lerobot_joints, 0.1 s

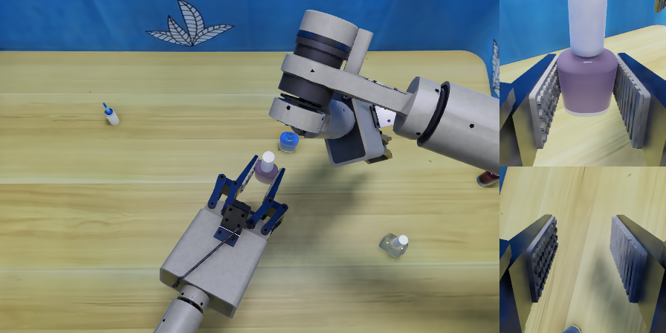R joints -16 79 30 -74 42 111 143, 549 -256 153, 33 -48 -81, -94 -23 -25, 34. L joints 36 104 -12 -86 24 77 -88, 472 -87 161, 84 -43 -33, -46 -89 0, 31. Camera 271 -55 777, 33 -2 -95, -1 -100 2
{"right_j1.pos": -16.0, "right_j2.pos": 78.6, "right_j3.pos": 29.7, "right_j4.pos": -73.5, "right_j5.pos": 42.4, "right_j6.pos": 110.8, "right_j7.pos": 143.0, "right_grip.pos": 43, "left_j1.pos": 36.3, "left_j2.pos": 104.2, "left_j3.pos": -12.4, "left_j4.pos": -86.2, "left_j5.pos": 23.8, "left_j6.pos": 77.0, "left_j7.pos": -87.7, "left_grip.pos": 39}

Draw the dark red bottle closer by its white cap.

{"right_j1.pos": -15.4, "right_j2.pos": 73.5, "right_j3.pos": 19.9, "right_j4.pos": -73.4, "right_j5.pos": 48.9, "right_j6.pos": 107.9, "right_j7.pos": 142.4, "right_grip.pos": 45, "left_j1.pos": 36.3, "left_j2.pos": 104.2, "left_j3.pos": -12.4, "left_j4.pos": -86.2, "left_j5.pos": 23.8, "left_j6.pos": 77.0, "left_j7.pos": -87.7, "left_grip.pos": 16}
